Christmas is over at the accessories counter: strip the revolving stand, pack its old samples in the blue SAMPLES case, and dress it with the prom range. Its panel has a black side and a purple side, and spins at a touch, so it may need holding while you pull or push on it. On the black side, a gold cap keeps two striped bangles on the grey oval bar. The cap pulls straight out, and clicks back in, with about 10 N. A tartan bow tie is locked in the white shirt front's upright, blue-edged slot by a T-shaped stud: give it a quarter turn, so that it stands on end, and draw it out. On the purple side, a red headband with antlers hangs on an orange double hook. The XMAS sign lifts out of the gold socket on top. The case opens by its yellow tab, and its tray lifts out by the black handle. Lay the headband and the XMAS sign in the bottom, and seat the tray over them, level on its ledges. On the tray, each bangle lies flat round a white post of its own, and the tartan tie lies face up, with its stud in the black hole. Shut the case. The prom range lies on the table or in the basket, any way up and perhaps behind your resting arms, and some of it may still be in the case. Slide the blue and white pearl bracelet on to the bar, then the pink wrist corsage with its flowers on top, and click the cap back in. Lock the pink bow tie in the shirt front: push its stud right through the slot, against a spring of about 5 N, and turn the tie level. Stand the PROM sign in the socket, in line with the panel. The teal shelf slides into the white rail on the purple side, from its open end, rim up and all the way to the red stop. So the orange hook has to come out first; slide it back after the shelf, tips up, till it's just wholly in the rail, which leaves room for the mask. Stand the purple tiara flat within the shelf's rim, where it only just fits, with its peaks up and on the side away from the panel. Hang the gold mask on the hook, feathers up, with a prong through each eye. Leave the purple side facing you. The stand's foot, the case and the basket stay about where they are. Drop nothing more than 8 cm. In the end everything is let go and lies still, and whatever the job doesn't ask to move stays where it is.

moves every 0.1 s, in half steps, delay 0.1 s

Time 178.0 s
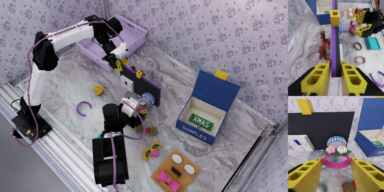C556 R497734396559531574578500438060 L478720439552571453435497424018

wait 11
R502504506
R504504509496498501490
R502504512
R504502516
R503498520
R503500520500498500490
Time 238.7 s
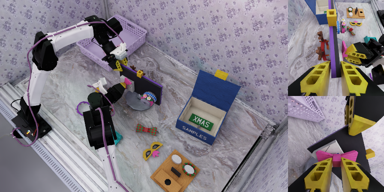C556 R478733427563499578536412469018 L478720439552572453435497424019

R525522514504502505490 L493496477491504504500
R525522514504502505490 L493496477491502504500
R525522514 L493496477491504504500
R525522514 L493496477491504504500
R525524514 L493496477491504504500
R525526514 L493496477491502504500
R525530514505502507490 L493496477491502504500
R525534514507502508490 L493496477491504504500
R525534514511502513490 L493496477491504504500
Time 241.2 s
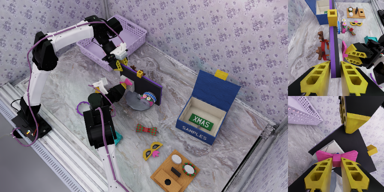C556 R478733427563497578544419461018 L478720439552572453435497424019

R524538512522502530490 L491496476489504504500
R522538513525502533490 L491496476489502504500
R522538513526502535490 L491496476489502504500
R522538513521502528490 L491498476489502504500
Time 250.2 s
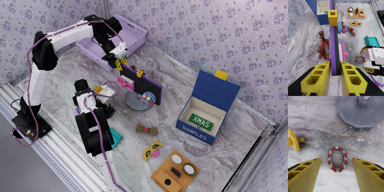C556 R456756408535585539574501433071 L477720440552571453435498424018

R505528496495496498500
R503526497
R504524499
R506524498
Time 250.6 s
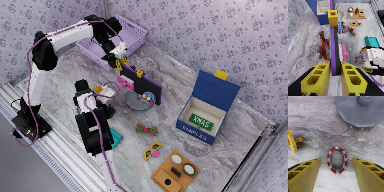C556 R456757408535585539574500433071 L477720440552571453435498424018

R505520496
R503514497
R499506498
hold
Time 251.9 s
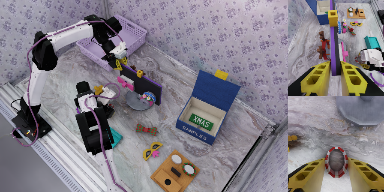C556 R457760408535586538575499434046 L477720440553571453435498424018

R500500500500500500460
R502478495
R503456490497500499490
R502444495
R499430503503500501490
R497432508505500502490
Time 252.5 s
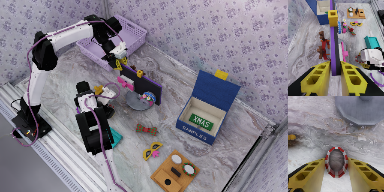C556 R457759407536586536575497434046 L477720440553571453435498424018

R498440507508500503490
R498446505507500502490
R498446505508500503490
R498446505508500503490
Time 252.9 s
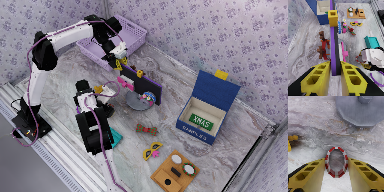C556 R457758407536586536575496434046 L477720440553571453435498424018

R498446507508500503490
R497450508508500503490
R497462510507500502490
R500482504
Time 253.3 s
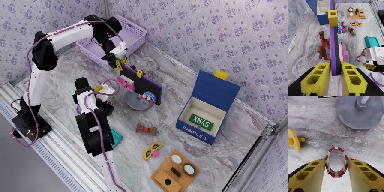C556 R457753408534586538575499434046 L477720440553571453435498424018

hold
R503508497
R501508497
R502506499
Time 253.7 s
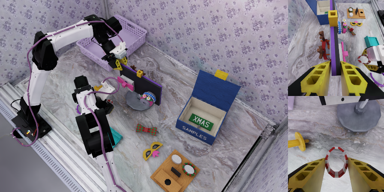C556 R457751408534585539575500434047 L477720440553571453435498424018

R502506499
R502506499
R502506499
R502506499
R502506499
R502506499
R501506497
R501506497
R501506497
R501506497
R501506497
R501506497
R529502470498522501490
R557498442496542501490
R594484415497562503490
R619458401501574502490
R631436399507578502490
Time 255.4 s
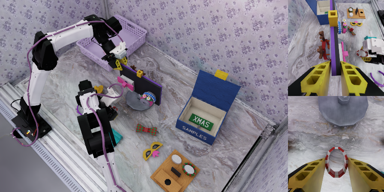C556 R465754399540587528563496423047 L477720440553571453435498424018

R631434399509580501490
R627448396507580502490
R624460393504580500490
R625472390502578499490
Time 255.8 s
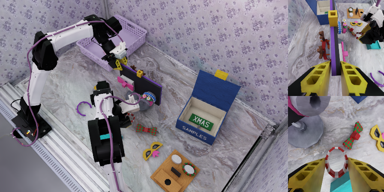C556 R486746386547587513528499404047 L477720440553571453435498424018

R623476389501578497490
R623484389501578497490
R622490387500576496490
R619496386500576496490
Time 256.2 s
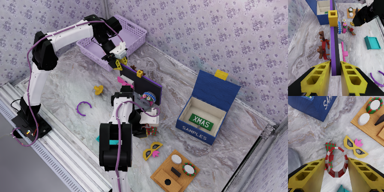C556 R507745370548587494488499401047 L477720440553571453435498424018

R617498385498574494490
R613498397502570493490
R607500406503566492490
R583512426502552493490
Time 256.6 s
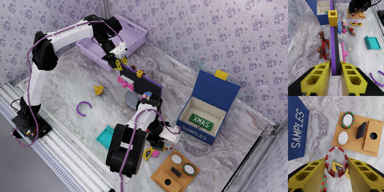C556 R528747354543587475450500413047 L477720440553571453435498424018

R560524443500538496490
R528534466497522497490
R507542478494510500490
R499534487494506500490
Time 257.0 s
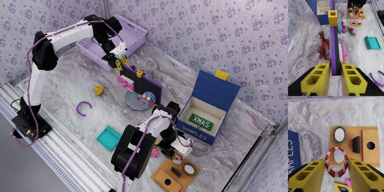C556 R537750345539586467434501425047 L477720440553571453435498424018

R499520492496504500490
R500510496
R500508496
R500508494
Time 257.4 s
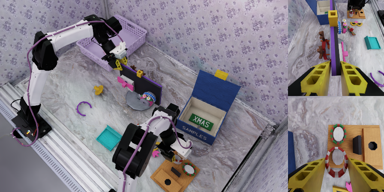C556 R537752345538586467434500425047 L477720440553571453435498424018

R500508494496504500490
R500508494
R500506494
R500500496
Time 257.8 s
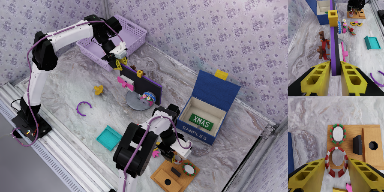C556 R537753344538586466433500426047 L477720440553571453435498424018

hold
hold
hold
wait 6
R499504498499500498490
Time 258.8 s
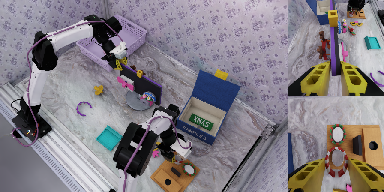C556 R537753344538586465433500426047 L477720440553571453435498424018

R500508500500500494490
R497512499498500494490
R495516498
R497514503
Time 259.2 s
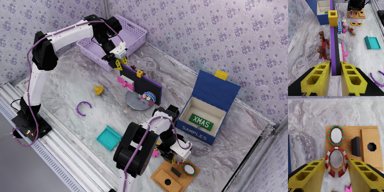C556 R537753343539584463432499426047 L477720440553571453435498424018

R498510505
R500508511505498496490
R501506513505498496490
R501506513505498496490
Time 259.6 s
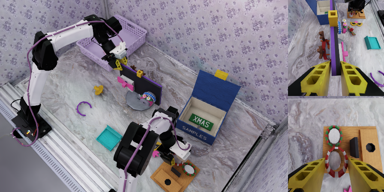C556 R537754342538584462432498427047 L477720440553571453435498424018

R501506513505498496490
R500504511
R499504509
R498502507
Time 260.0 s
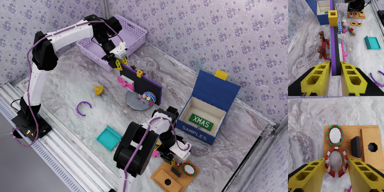C556 R537755342540584463432500427047 L477720440553571453435498424018

hold
hold
hold
hold
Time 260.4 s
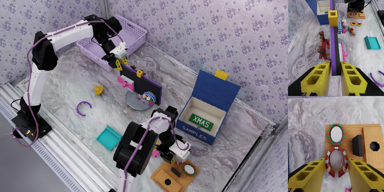C556 R537755343540584464433501426047 L477720440553571453435498424018

R501506502
R503512503502498499490
R501516504
R501516502
R501516502500498500490
R500514500
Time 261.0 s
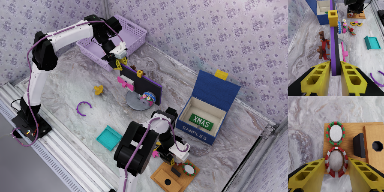C556 R537757343541584464433501426047 L477720440553571453435498424018

R500510500
R500504500
hold
hold
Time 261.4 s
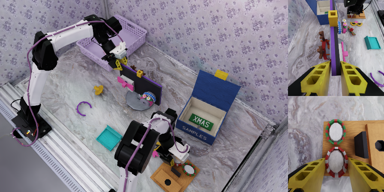C556 R537759343541584464433501426047 L477720440553571453435498424018

R500500500498498501514
R500500500498498501513
R500500500498498501512
hold
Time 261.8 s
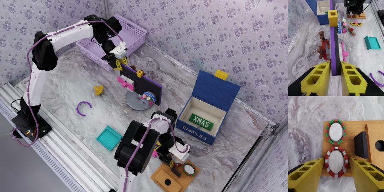C556 R537759343541584464433501426059 L477720440553571453435498424018

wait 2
R493498488495502504500
R486496475490504506500
R476476498491494510500
R468456523492482514500
R458442552502456521500
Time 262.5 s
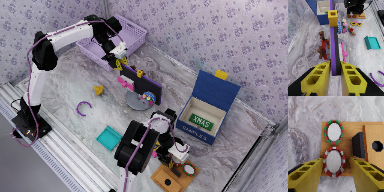C556 R535758343540583462435497424059 L477720440553571453435498424018

R450434571509434529500
R440442561511416534500
R439444558514402536500
R437454554515394533483
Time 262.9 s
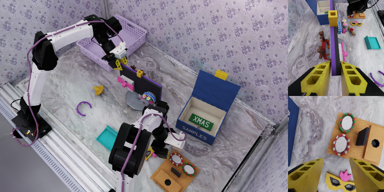C556 R529751351541588476462492408059 L477720440553571453435498424018

R436468552515388528483
R437472558519384521491
R438468567523380515500
R440464572527378509500
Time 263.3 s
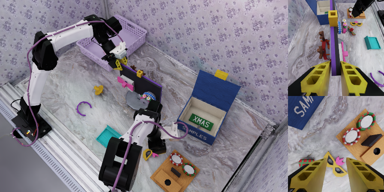C556 R520748355536593498515492402042 L477720440553571453435498424018

R439460575531378503500
R439458577535378495500
R439454577537378490500
R444450579541386484500
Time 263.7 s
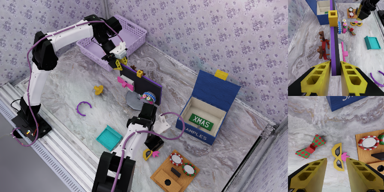C556 R512746360527594521567498425042 L477720440553571453435498424018

R446448578544396481500
R455462573541416484500
R462474568538434488500
R473488559530456495500
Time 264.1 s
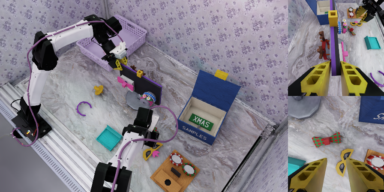C556 R506746365519590539593497462042 L477720440553571453435498424018

R481496552523472500500
R486488548522482502500
R488484541521488505500
R488478537521490505500
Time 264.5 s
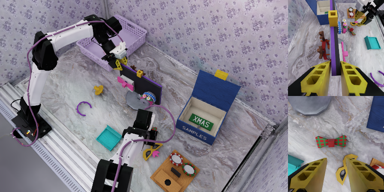C556 R505749368517589543596495473042 L477720440553571453435498424018

R488474537519492506500
R488476535519492506500
R487476533519494506500
R490478530517494506500
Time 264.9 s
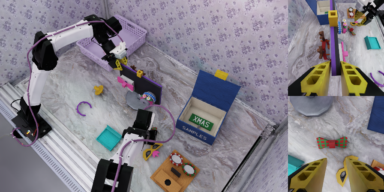C556 R504748369516588546597496475042 L477720440553571453435498424018

R493482522512496504500
R496486512510498503500
R498488507
R501492504
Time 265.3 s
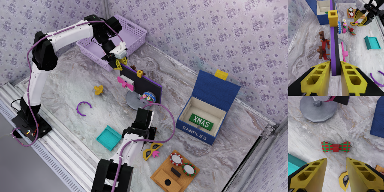C556 R503747372513585551597499477042 L477720440553571453435498424018

R502494499
R502494499
R501496497
R501498497
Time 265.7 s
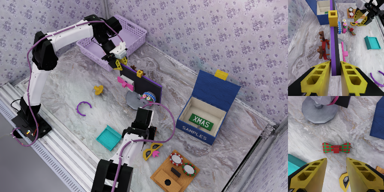C556 R503746372512585552597500477042 L477720440553571453435498424018

hold
R501502497
R503502497
R501502497
hold
hold
R501502497
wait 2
R504516516
R507528534502502499500
R508544538500502500500
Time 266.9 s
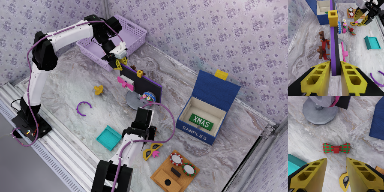C556 R503746373513584552597500477042 L477720440553571453435498424018

R507552536498502501500
R505538530
R506528526
R503524520500500500500
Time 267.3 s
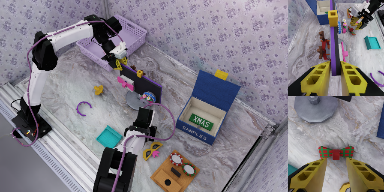C556 R504753376512585551597500477042 L477720440553571453435498424018

R501526515
R500524511
R499516509
R498514507
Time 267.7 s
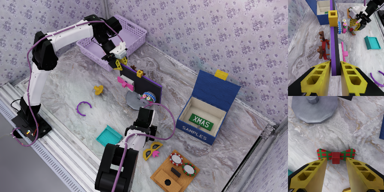C556 R504755378512585551597500477042 L477720440553571453435498424018

R500514506
R500514504
R498514505
R499512503
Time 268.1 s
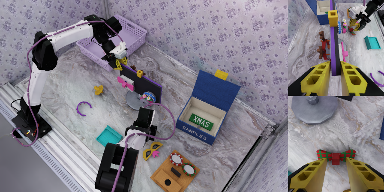C556 R504755378512585551597500477042 L477720440553571453435498424018

R499506503
hold
hold
hold
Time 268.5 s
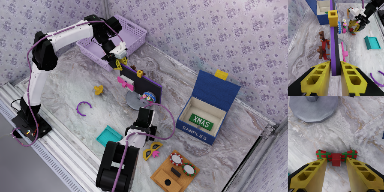C556 R504756378512585551597500477042 L477720440553571453435498424018

hold
R501500502499502498460
R501500502499500498460
R503500501499500498480
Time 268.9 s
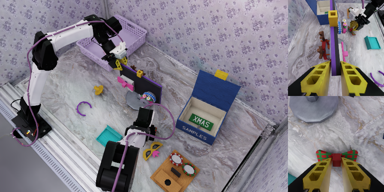C556 R504757378512585551597500477018 L477720440553571453435498424018

R502498499500500500483
R502498499500500500483
R502498499498500501483
R502480493496500500490
R499460487492500501490
R500446496496500501490
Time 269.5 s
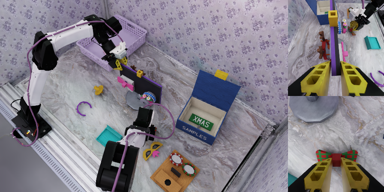C556 R504756378512586549597500477018 L477720440553571453435498424018

R503432503504500499490
R503444501506500498490
R501460497
R500474496
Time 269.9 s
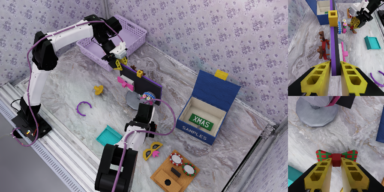C556 R504751379512586549597500477018 L477720440553571453435498424018

R500478496
R502476499
R503476501
R503482503
